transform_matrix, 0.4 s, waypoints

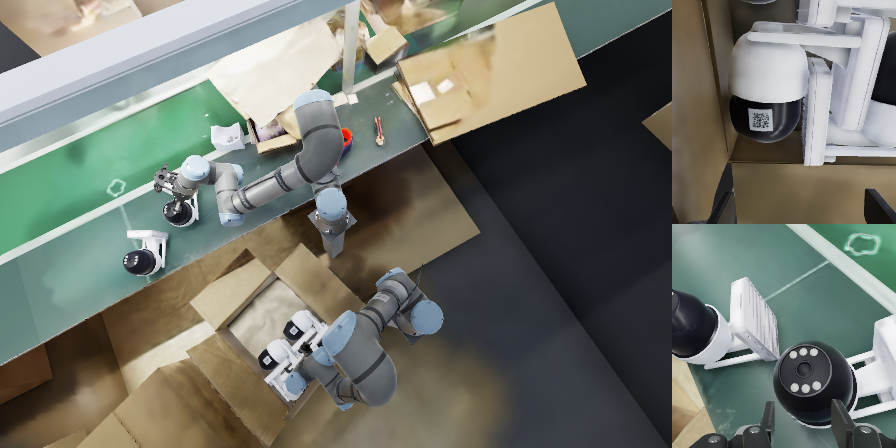R 471 -643 249, 52 -28 -81, -66 -73 -17, 43. L 412 140 -135, -33 -6 -94, 18 -98 0, 88. Camera 242 56 1419, -16 -21 -96, -78 62 0
right matrix: 0.547 -0.656 0.520 0.471 -0.619 -0.735 -0.276 -0.643 0.563 -0.171 -0.809 0.249; gripper: 0.043
left matrix: 0.927 0.183 -0.328 0.412 0.171 -0.983 -0.064 0.140 -0.335 0.003 -0.942 -0.135; gripper: 0.088

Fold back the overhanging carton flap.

right matrix: 0.547 -0.656 0.520 0.471 -0.620 -0.735 -0.276 -0.643 0.563 -0.171 -0.809 0.250; gripper: 0.042
left matrix: 0.925 0.183 -0.334 0.403 0.172 -0.983 -0.062 0.158 -0.340 0.000 -0.940 -0.127
